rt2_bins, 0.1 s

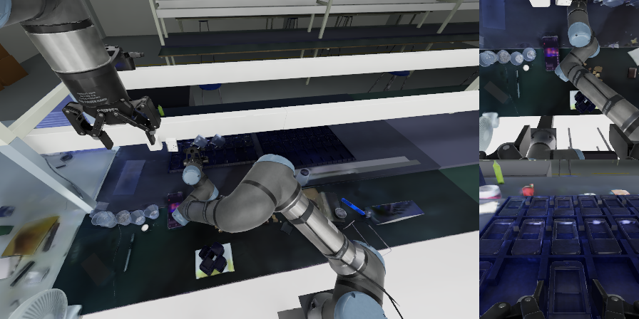R 796 133 23, 85 1 -53, 0 -100 0, 58. L 377 190 518, -1 0 -100, -1 -100 0, 88. Camera 54 0 786, 67 -11 -74, -16 -99 0

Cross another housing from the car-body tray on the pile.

0 128 128 128 128 128 128 197 128 128 128 128 128 128 0
